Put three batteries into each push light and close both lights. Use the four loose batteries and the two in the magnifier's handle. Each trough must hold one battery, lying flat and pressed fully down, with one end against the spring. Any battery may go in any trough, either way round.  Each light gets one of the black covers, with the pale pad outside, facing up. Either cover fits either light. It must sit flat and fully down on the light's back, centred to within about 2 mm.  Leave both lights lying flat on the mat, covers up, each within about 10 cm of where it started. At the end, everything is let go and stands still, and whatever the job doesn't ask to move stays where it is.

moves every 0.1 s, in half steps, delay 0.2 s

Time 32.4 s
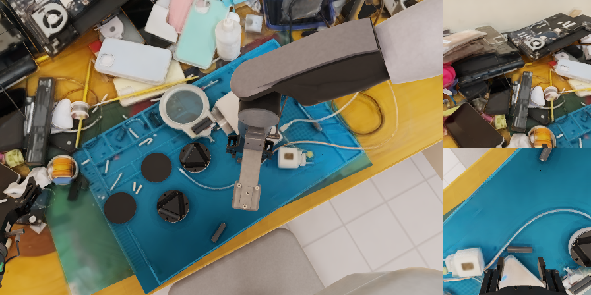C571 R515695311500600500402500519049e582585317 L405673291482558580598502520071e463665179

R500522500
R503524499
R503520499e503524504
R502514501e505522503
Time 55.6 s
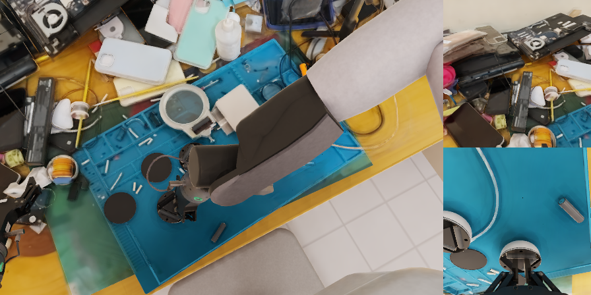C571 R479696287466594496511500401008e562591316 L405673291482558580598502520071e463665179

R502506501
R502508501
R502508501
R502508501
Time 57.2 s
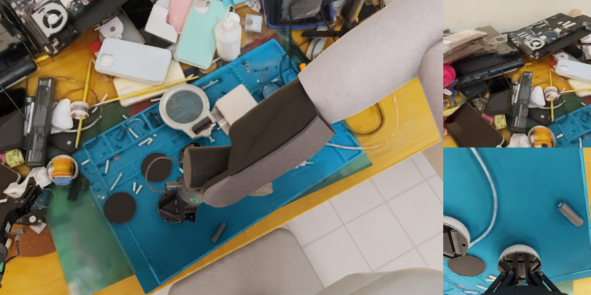C571 R480697286478597496510499401007e556589314 L405673291482558580598502520071e463665179

R480470504505498480533
R484486506504498495514
R500498504503500499505
hold
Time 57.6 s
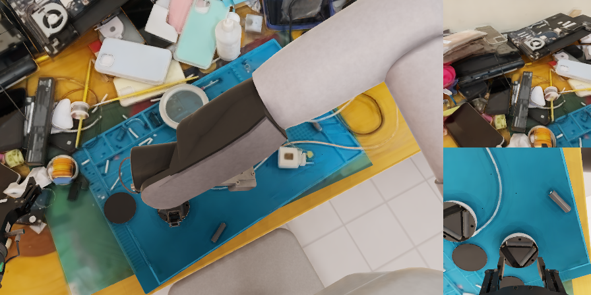C571 R477691286493600499511500401051e546585309 L405673291482558580598502520071e463665179

hold
hold
hold
R496500507499504502500e504502502
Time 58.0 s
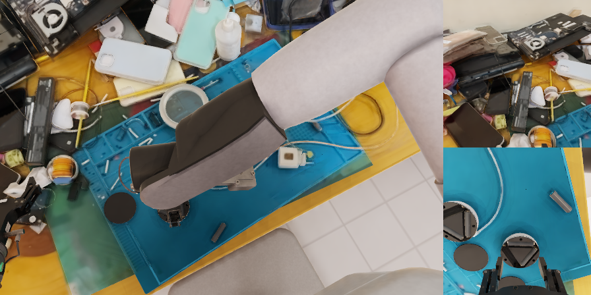C571 R478691287493600500511501401052e546585309 L405673291482558580598502520071e463665179

R487498527498518504500e508510506
R479498557499536506500e516518512
R479498583499550506500e523526516
R491500605497560505500e531532519
R506504619496570503500e535536519
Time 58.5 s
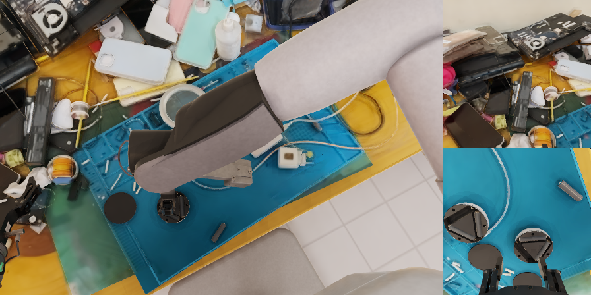C571 R475690296490599501489500401052e549587311 L405673291482558580598502520071e463665179

R527510622495574496500e536538518
R547514614495570493500e535538515
R560516601494566490500e536534513
R565516581492556489500e532530511
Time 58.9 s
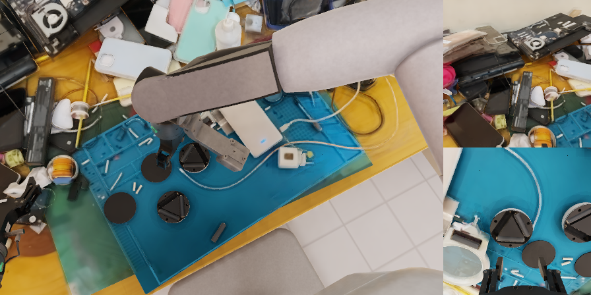C571 R479691319493600504443499418052e555594314 L405673291482558580598502520071e463665179

R554514558491542491500e525524508
R537510534495526493500e515516505
R516506512497512496500e506508501
R503504499
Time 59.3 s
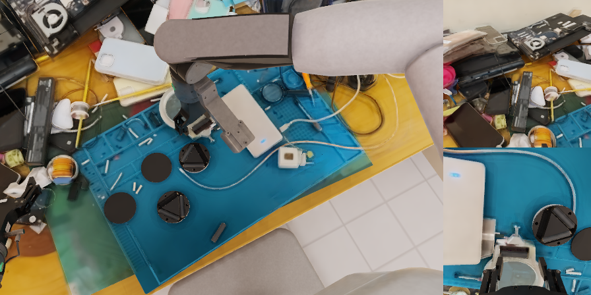C571 R490694332500600500421500439052e560598315 L405673291482558580598502520071e463665179

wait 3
R500502500
R500504500500498500500
R500506500
R500508500500496500500
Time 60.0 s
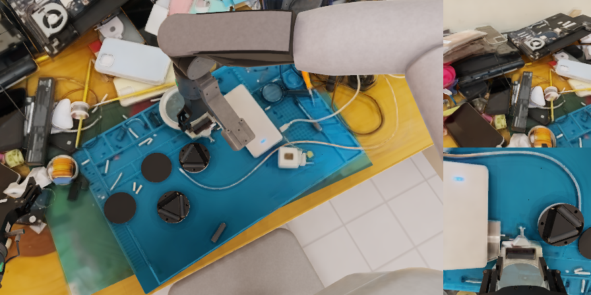C571 R490694332501600500420500440052e560599316 L405673291482558580598502520071e463665179

R500508500
R500506500
R500506500e494494499
R498506499e494492499
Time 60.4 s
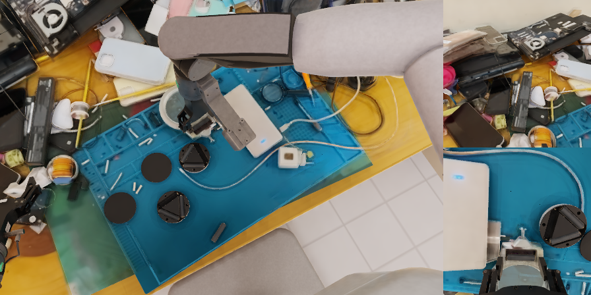C571 R490696332500600500421500439052e560599315 L405673291482558580598502520071e463665179

R501504503
R501504503
R501504503
R502506501
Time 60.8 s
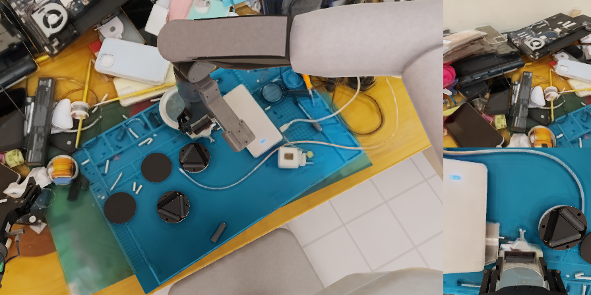C571 R490697332500600499421500439052e559599315 L405673291482558580598502520071e463665179

R500508500
R501506498
R503506499
R503508499
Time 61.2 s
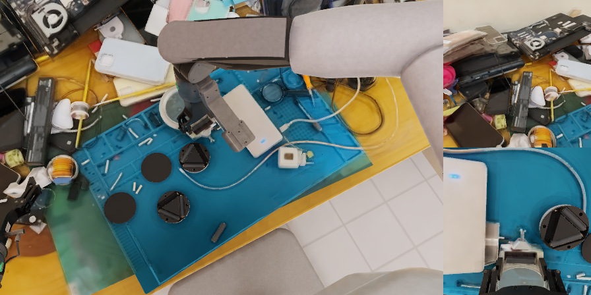C571 R490697332500600499421500439052e559600315 L405673291482558580598502520071e463665179

R500500500
hold
hold
hold
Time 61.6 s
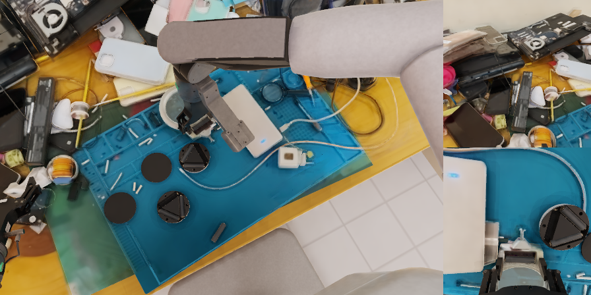C571 R489697332500600500421500439052e559600315 L405673291482558580598502520071e463665179

R500502500500500500495
R500502500500500500495
R500500500500500500494
R500502500500500500494
R502502501500500500494
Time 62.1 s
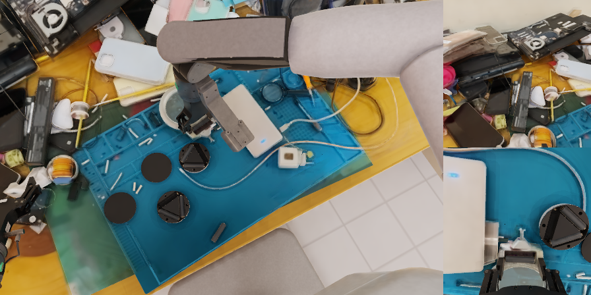C571 R489697332500600500421500439048e559600315 L405673291482558580598502520071e463665179

R502500501500500500494
R503500499500500500494
R500500500500500500494
R500500500500500500495
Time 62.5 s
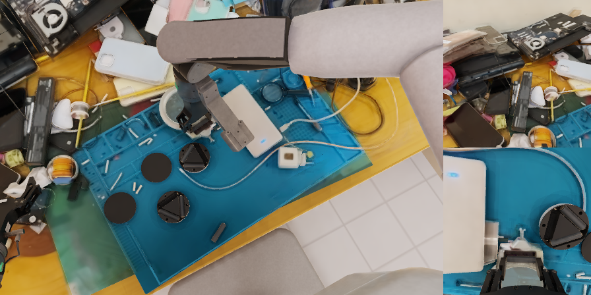C571 R489697332500600500421500439042e559600315 L405673291482558580598502520071e463665179

R500500500500500500495
R500492500500500500507
R500482500
R499472502
R498464504
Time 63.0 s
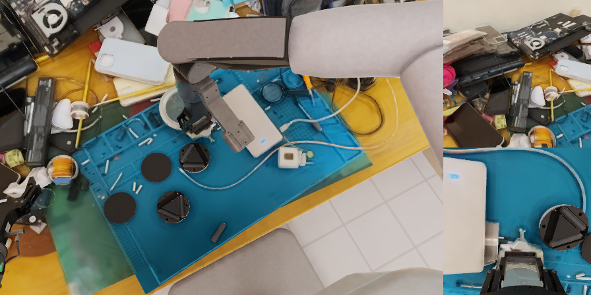C571 R490697331501600499421500439042e559599315 L405673291482558580598502520071e463665179

R496474503
R495486502
R496494500
R497494501
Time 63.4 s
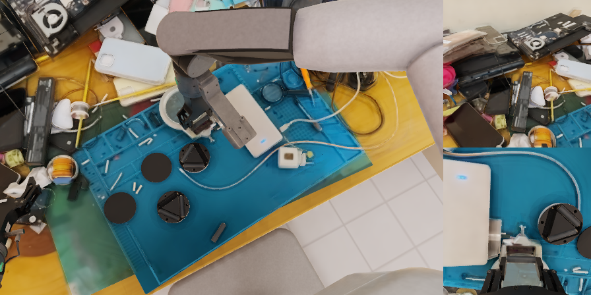C571 R490693332501600499421500439042e560597315 L405673291482558580598502520071e463665179

R497494501
R497496501
hold
hold
R488500483499500502500e496500498
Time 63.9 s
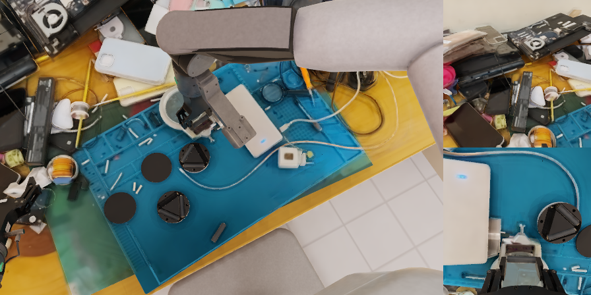C571 R490692332500600499421500439042e559596315 L405673291482558580598502520071e463665179

R458502440496502507500e487500496
R430502383494502513500e475502492
R421500343491500513500e465504490
R431498331488500512500e463504489
R452496347489500508500e468504489
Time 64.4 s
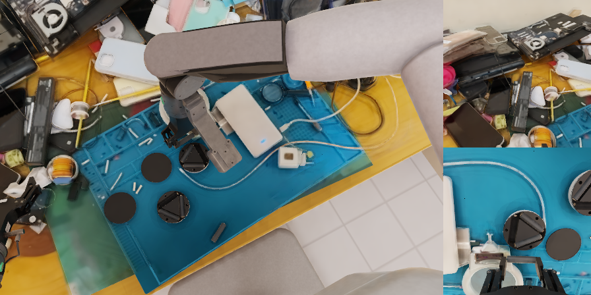C571 R478692313493600496419492441042e556596314 L405673291482558580598502520071e463665179

R477498397494498504500e479504492
R494500453e491502496
R499502488
hold
